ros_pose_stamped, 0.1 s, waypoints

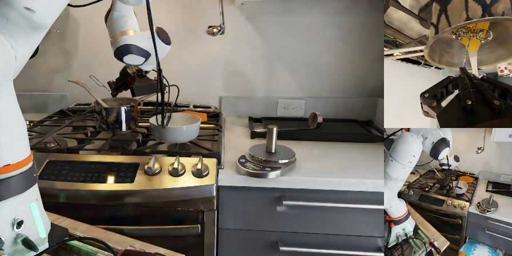R 613 249 176, 17 76 -63, -97 22 1, 4. Camera -318 -554 414, 85 43 -30, 45 -89 -1
pose: {position: {x: 0.6128, y: 0.2493, z: 0.1761}, orientation: {x: -0.560, y: 0.706, z: 0.273, w: 0.336}}
gripper: {position: 0.0035}

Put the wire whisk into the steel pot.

pose: {position: {x: 0.6094, y: 0.2468, z: 0.1622}, orientation: {x: -0.561, y: 0.710, z: 0.262, w: 0.337}}
gripper: {position: 0.0000}
